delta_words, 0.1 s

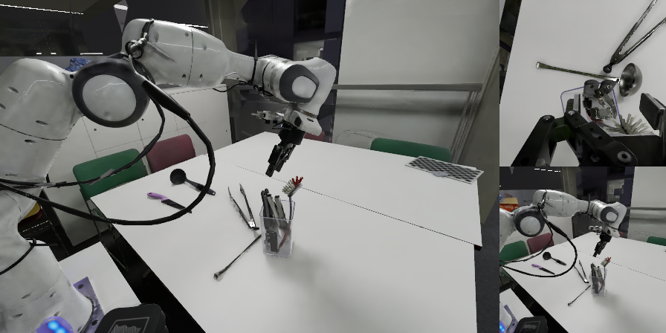R 58 313 633, -42 91 -1, 45 23 86, 69. Camera 586, -3 42 91, 100 6 0

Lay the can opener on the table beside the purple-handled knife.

R right 3 down 2 near 2 tipnear 1 ccw 1 open 1
